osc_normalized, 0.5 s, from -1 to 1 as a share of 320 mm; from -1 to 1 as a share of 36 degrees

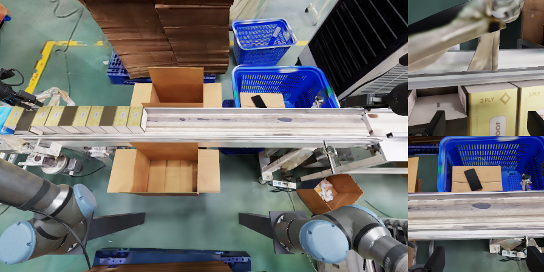R 373 -543 414, 46 -2 -89, -2 -100 1, 88. L 561 744 102, 0 -29 -96, 0 -96 29, 87. Camera 102 -91 816, 39 -1 -92, 0 -100 1

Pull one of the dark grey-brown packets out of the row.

[0.000, 0.000, 0.000, 0.000, 0.000, 0.000, -1.00, -0.035, 0.015, 0.009, 0.033, -0.010, -0.001, -0.99]
